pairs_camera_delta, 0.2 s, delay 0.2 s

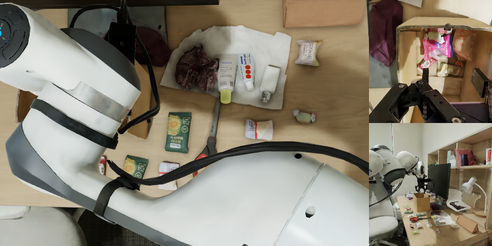R -164 -60 733, 7 8 99, -5 100 -8, 61. Camera 868, -15 -17 -97

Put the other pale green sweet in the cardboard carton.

position x=+77 y=+8 z=-14 rotation rx=-1.5 ry=+2.1 rz=+2.7
